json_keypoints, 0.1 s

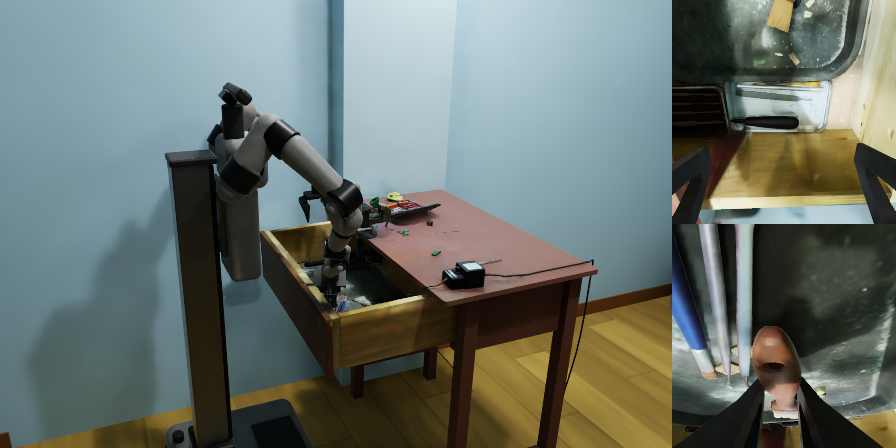R 276 2 -158, 20 49 -85, -93 37 0, 21. L 309 179 43, 2 0 -100, -100 2 -2, 89. Camera -359 -1634 722, 35 87 -34, 93 -37 0
{"right": {"points": [252.0, -56.4, -55.9, 294.4, -5.6, -158.1, 256.6, 9.4, -158.2]}, "left": {"points": [306.6, 178.6, 162.8, 254.7, 180.0, 41.6, 363.6, 178.0, 43.9]}}

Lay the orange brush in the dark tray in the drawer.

{"right": {"points": [252.4, -56.4, -56.0, 285.3, -1.9, -158.2, 266.7, 5.5, -158.3]}}
